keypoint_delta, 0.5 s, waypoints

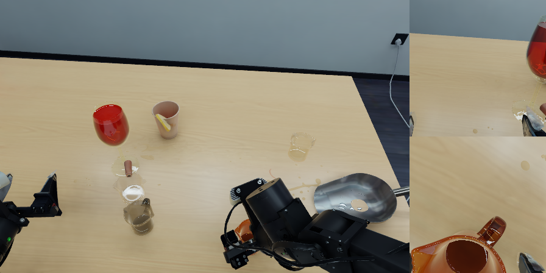R 98 554 239, -20 88 44, 91 0 42, 87. L -343 459 307, 1 11 99, 100 -5 -1, 88. Camera 605, 0 74 68, 100 0 0

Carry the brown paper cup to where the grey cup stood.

R539437484504500515521499495 L523416572522546479522543498
